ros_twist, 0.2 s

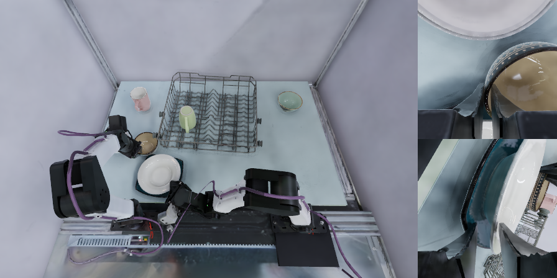R 137 179 38, 37 76 -53, 30 44 85, 24. L 288 350 49, 34 17 -92, 85 -48 23, 5. Camera -119 12 855, 51 2 -86, 1 -100 -2

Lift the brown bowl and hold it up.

right_twist: {linear: {x: 0.000, y: -0.002, z: -0.004}, angular: {x: 0.01, y: 0.00, z: -0.03}}
right_gripper: {position: 0.024}
left_twist: {linear: {x: -0.006, y: 0.008, z: 0.019}, angular: {x: 0.11, y: 0.04, z: 0.04}}
left_gripper: {position: 0.000}
